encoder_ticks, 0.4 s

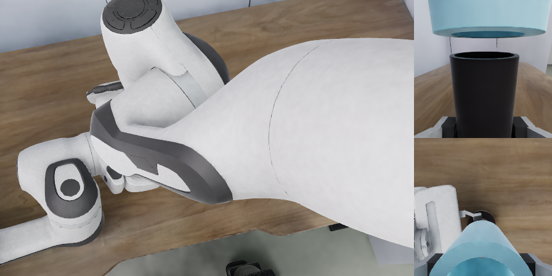R joints 17 6 11 -134 -2 140 75, 452 -12 201, 0 -1 -100, 0 -100 1, 63. L joints -112 -93 120 -140 17 175 145, 452 -3 73, 14 -95 -27, -99 -14 0, 43. Camera 165 -31 835, 33 -7 -94, -22 -98 0
2239,2116,2176,519,2025,3641,2896,63,769,987,3419,456,2245,4042,3700,43

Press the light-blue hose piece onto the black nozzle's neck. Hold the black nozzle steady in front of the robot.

2236,2112,2177,517,2024,3640,2895,21,769,987,3419,456,2245,4042,3700,0
